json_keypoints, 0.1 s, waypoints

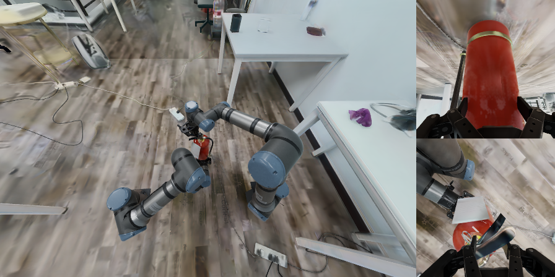R 404 37 471, -1 0 -100, 73 68 -1, 50. L 355 -14 190, 86 5 -50, -5 100 1, 88. Camera -108 -2 1287, 51 -6 -86, -7 -100 3
{"right": {"points": [405.2, 37.6, 591.2, 378.7, 13.5, 471.4, 430.1, 61.3, 471.0]}, "left": {"points": [251.0, -20.3, 250.6, 351.9, 39.3, 190.8, 357.2, -68.2, 189.5]}}

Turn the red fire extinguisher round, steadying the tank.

{"right": {"points": [401.2, 35.9, 592.8, 376.1, 10.7, 473.0, 424.6, 60.6, 472.6]}, "left": {"points": [252.8, -28.4, 254.2, 350.5, 36.1, 194.3, 361.6, -70.9, 193.8]}}
